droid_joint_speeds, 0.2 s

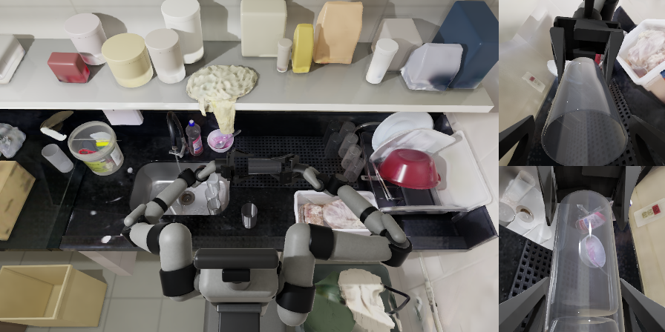R joints -27 79 -37 -120 7 -31 -21, 441 -116 230, 38 86 -33, 65 0 76, 59. L joints -29 39 -42 -92 13 -48 -41, 444 -28 229, 1 -100 1, -71 -1 -70, 81. Camera -172 -30 1235, 52 1 -85, 1 -100 0

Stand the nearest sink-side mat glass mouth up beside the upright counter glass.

[0.00, 0.00, 0.00, 0.00, 0.00, 0.00, 0.00, 0.80, 0.00, -0.04, -0.01, -0.02, -0.05, 0.06, 0.04, 0.08]
